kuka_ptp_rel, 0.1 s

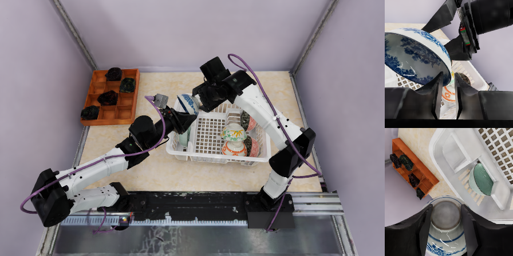R joints 38 99 107 -64 7 91, 341 -23 280, 50 26 -82, -66 -49 -57, 48. L joints -47 63 39 26 -1 -31, 262 5 293, 70 -72 2, -62 -59 52, 18. Camera -154 -17 947, 48 3 -87, 0 -100 -3

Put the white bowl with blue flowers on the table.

R: PTP_REL {A1 0.00, A2 0.00, A3 0.00, A4 -0.05, A5 0.22, A6 0.02}
R: GRIP(4.1)
L: PTP_REL {A1 -0.10, A2 0.08, A3 -0.14, A4 0.21, A5 -0.36, A6 0.14}
L: GRIP(0.0)
